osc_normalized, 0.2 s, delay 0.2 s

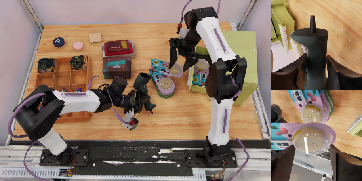R 353 -174 168, -6 34 -94, 2 -94 -34, 62. L 237 -35 75, 2 -81 -58, -11 58 -81, 35. Camera -187 -27 936, 48 3 -88, 1 -100 -3

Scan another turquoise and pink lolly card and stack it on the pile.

[-0.016, 0.028, 0.016, 0.027, 0.059, -0.127, -0.14, 0.000, 0.000, 0.000, 0.000, 0.000, 0.000, 1.00]
